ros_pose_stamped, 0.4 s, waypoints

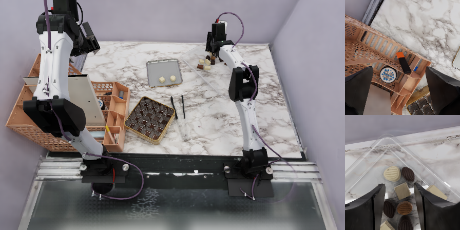R 685 -209 56, 83 -9 -55, -11 -99 -1, 44. L 373 377 293, 55 33 -77, 52 -86 0, 86. Camera -189 15 839, 48 1 -88, 2 -100 0
right_pose: {position: {x: 0.6846, y: -0.2087, z: 0.0562}, orientation: {x: 0.878, y: -0.053, z: 0.475, w: 0.022}}
right_gripper: {position: 0.0441}
left_pose: {position: {x: 0.3725, y: 0.3766, z: 0.2925}, orientation: {x: -0.906, y: -0.251, z: -0.329, w: 0.093}}
left_gripper: {position: 0.0856}

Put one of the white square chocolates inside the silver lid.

right_pose: {position: {x: 0.6807, y: -0.2109, z: 0.0254}, orientation: {x: 0.890, y: -0.051, z: 0.453, w: 0.026}}
right_gripper: {position: 0.0447}
left_pose: {position: {x: 0.3726, y: 0.3766, z: 0.2924}, orientation: {x: -0.906, y: -0.252, z: -0.328, w: 0.093}}
left_gripper: {position: 0.0858}
